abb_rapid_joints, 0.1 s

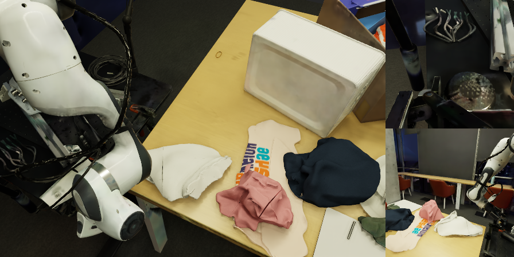R joints -17 48 -8 -106 -13 91 -13, 277 -218 40, -90 9 -42, 10 100 2, 87. Camera 798 -373 794, -30 54 -79, 87 49 0
MoveAbsJ [-17.3,48.2,-8.3,-105.6,-12.8,90.7,-13.4], vmax, fine, tool0;
g_MoveTo 86.7;

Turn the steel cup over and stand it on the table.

MoveAbsJ [-15.9,68.5,-8.8,-82.4,-14.4,70.2,-14.6], vmax, fine, tool0;
g_MoveTo 87.5;
